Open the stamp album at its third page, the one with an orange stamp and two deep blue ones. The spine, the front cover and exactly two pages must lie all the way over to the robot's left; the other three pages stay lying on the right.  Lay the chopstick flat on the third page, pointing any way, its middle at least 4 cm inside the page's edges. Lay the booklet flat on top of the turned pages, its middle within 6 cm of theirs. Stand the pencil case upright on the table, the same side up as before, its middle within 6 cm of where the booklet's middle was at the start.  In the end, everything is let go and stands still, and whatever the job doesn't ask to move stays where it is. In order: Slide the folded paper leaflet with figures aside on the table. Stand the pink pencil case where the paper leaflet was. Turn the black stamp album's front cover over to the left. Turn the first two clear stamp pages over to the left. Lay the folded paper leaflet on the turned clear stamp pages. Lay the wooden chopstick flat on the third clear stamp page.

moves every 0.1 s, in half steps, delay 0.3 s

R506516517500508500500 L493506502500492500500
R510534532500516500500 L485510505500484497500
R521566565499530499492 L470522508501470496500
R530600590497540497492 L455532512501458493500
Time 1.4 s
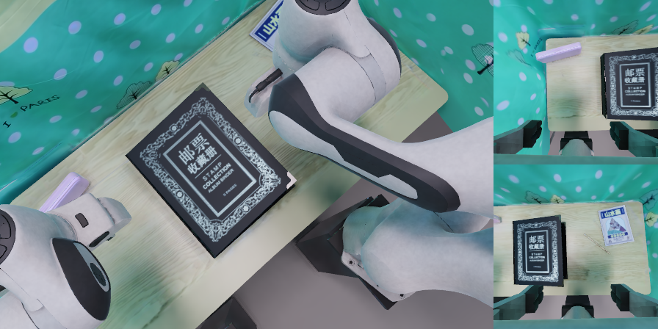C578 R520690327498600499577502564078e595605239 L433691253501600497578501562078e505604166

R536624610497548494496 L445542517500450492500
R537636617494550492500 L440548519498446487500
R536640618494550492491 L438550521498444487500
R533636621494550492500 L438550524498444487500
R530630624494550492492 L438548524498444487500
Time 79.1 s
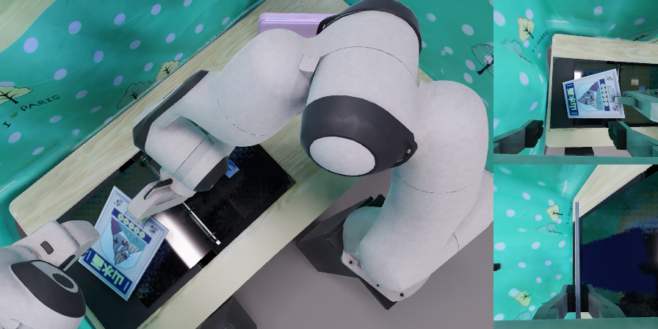C578 R443742271435544438532590530003e533618299 L419707247506600506572492568075e501600182

R503492500
R503492500
R503492500
R503492500
R504494499
R504494499
R506498497
R506500497
R507500498
R504500499
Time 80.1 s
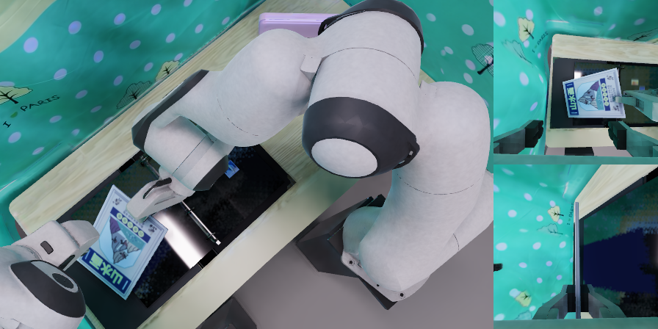C578 R443741272435544438532590531003e533618298 L419707247506600506572492568075e501600182

hold
hold
hold
hold
R500498500499500499514
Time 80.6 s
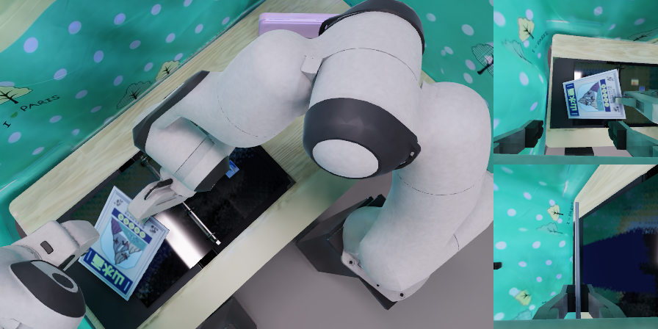C578 R444741271436544438532590531003e533617298 L419707247506600506572492568075e501600182

R500496500500500497506
R499496499501498496512
R500494497503496494505
R501502499507492487521
R504510499512488481511
R507524498516484471520
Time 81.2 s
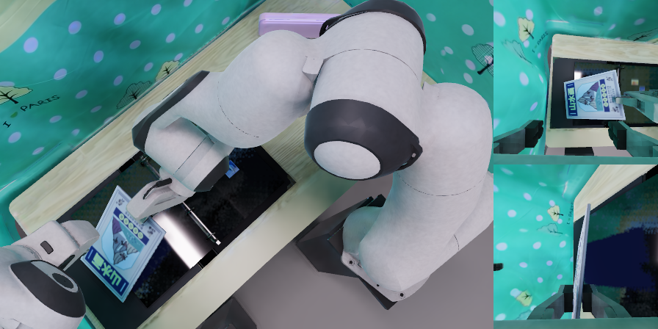C578 R443741271435544438533590530014e533617297 L419707247506600506572492568075e501600182

R503532497521480464512
R500540497523478459517
R494546500525478457509
R492554503523480456510
R492562506523482456505
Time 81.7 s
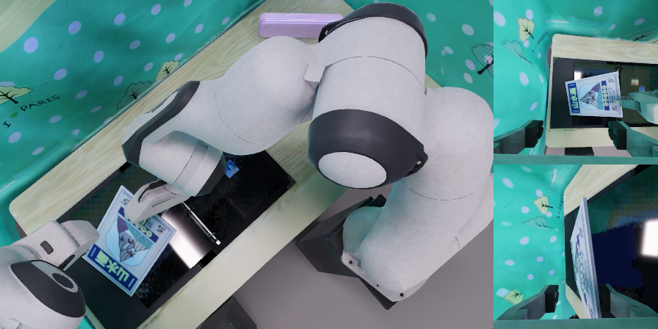C578 R446743271448557437544582538044e533616295 L419707247506600506572492568075e501600182

R492566506523484456508
R492570506525484454506
R489568506528488457500
R487566504529490458500
R489558509532494461500
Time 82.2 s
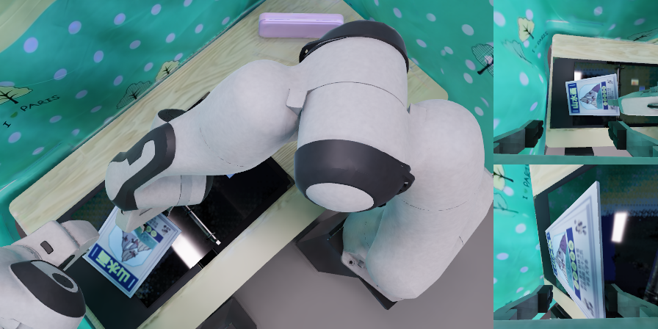C578 R448748271473576440558562552056e529616289 L419707247506600506572492568075e501600182

R493552513532494464500
R505536521528494468500
R513524529524494473500
R526492542517496480500
R536458549511496486500
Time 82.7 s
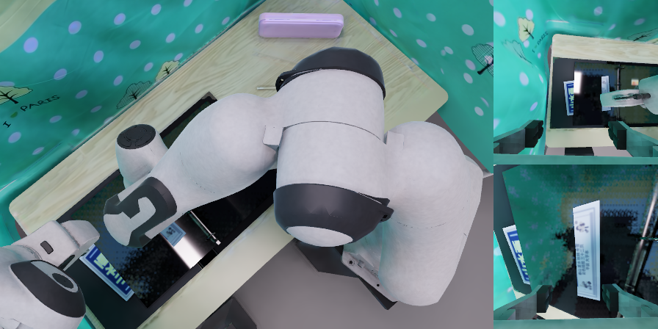C578 R449755272500590457570531564058e523618281 L419707247506600506572492568075e501600182

R553438563508490491500
R571430571508484497500
R593446587511476500500
R609468600510466501500
R619488612513460501495
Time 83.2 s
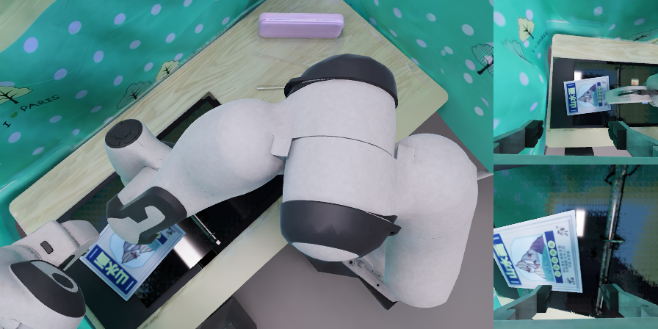C578 R454750279509593464572519567058e526615278 L419707247506600506572492568075e501600182

R621500617511458500495
R618504617511456503495
R614502615511456503500
R611500615513454504500
R608500616513454504500
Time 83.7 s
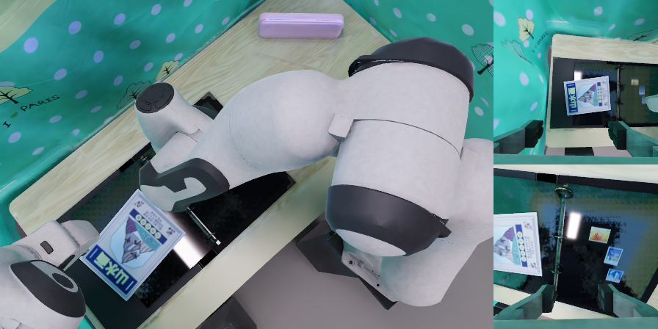C578 R470744296512595472562515577048e537608278 L419707247506600506572492568075e501600182

R607500614514454505495
R607500614514454505495
R607500614511456505500
R607500614511456505500
R608498616513454504495
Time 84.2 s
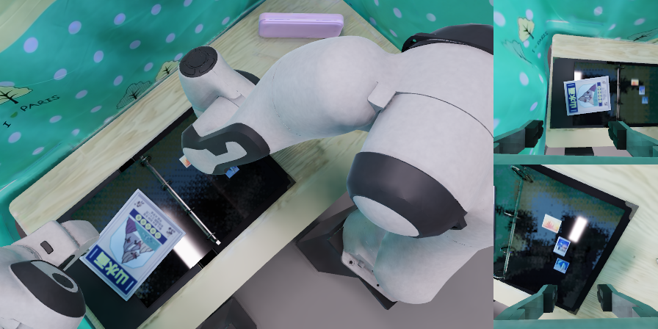C578 R493743320516597483539510592044e547605282 L419707247506600506572492568075e501600182

R608500616513454504495
R604504611513456504495
R599510607511458503500
R586532589510466501500
R575556575506474500500
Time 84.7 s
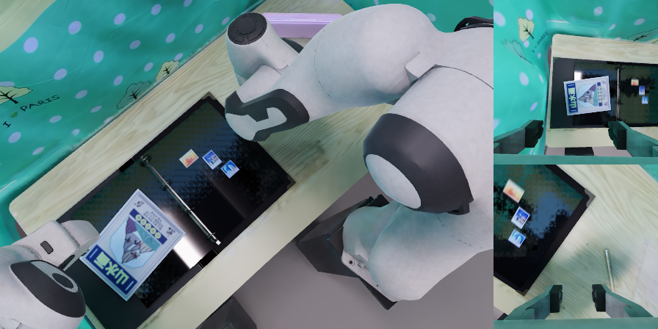C578 R513742342516599493516504599035e553604285 L419707247506600506572492568075e501600182

R555570556503480497500
R540580545501484496500
R522566532500488494500
R509550525501490496500
R500534525501490496500
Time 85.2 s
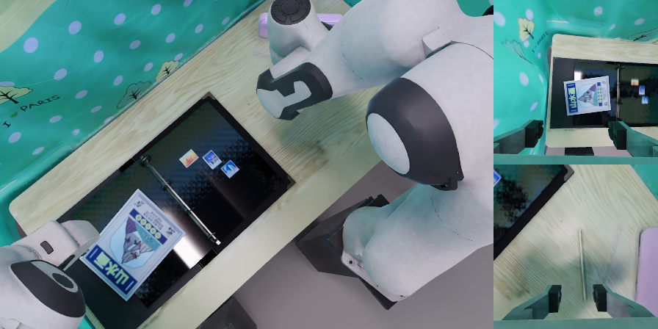C578 R527744355513599500504500600036e556604290 L419707247506600506572492568075e501600182

R496524524501490496500
R498520523501490496500
R499520521501490496500
R499520518500492497500
R502518513500494497500
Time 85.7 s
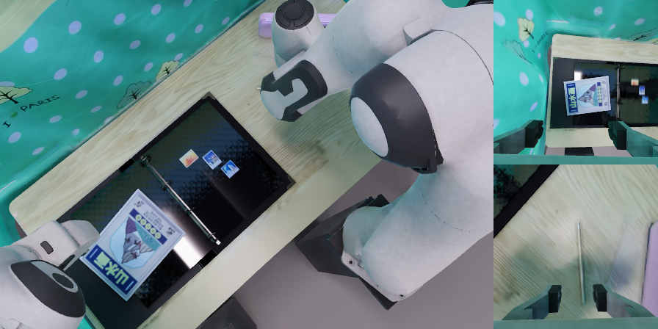C578 R530750356514599500503500600036e553607295 L419707247506600506572492568075e501600182

R503514508
R501506504
hold
R501494499
R501492499
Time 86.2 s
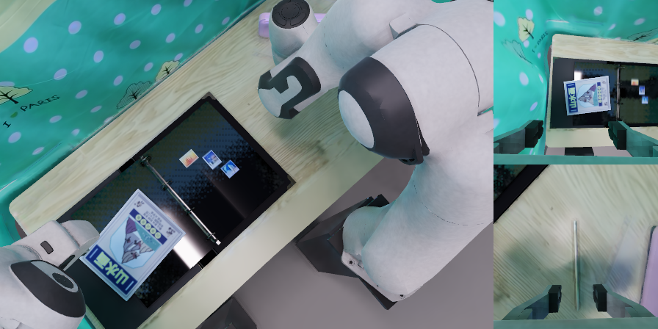C578 R530753359515599500499500600036e550609298 L419707247506600506572492568075e501600182

R501492496
R501492496
R500492497
R499492496
R499492496
R500494494
R500494494
R501496493
R503498491
R504500493
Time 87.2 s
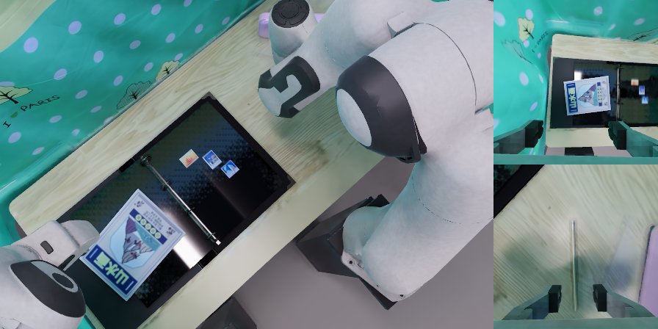C578 R530753359515599501499499600036e550609298 L419707247506600506572492568075e501600182

R503500494
hold
hold
hold
hold
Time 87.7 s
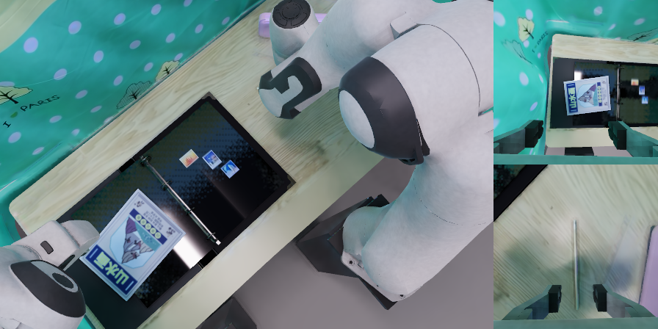C578 R530752359515599501499500600036e550609298 L419707247506600506572492568075e501600182

R499522501500498500500
R499540501500496500500
R499544501
R497556503500494500500
R497560506
R496562507
R497554509
R496548513
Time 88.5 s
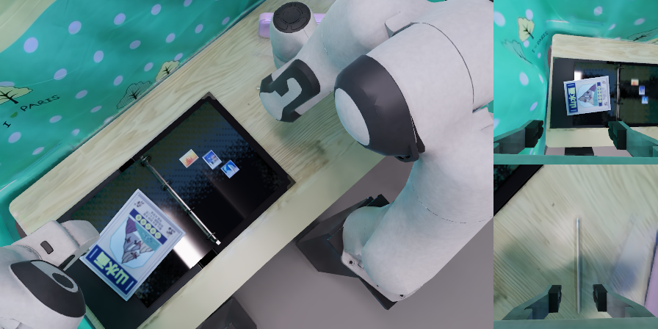C578 R530755357515599501497500600036e549610299 L419707247506600506572492568075e501600182

R496544516
R495542517
R495540520
R493540519
R493542519
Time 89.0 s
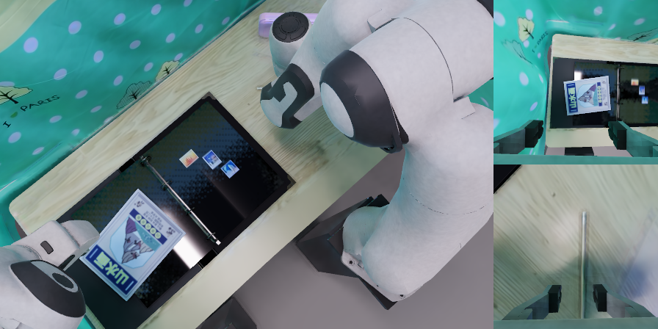C578 R531760356515599501496500600036e546613302 L419707247506600506572492568075e501600182

R493538519
R493534519
R493530519
R493528519
R496526516
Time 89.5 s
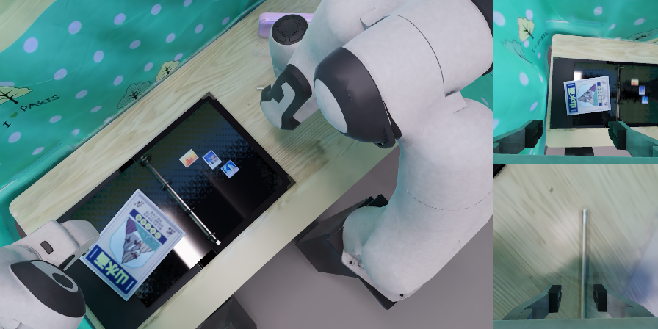C578 R531762356515599501495500600036e545615304 L419707247506600506572492568075e501600182

R499520510
R499512504
hold
R497496497
R499492496
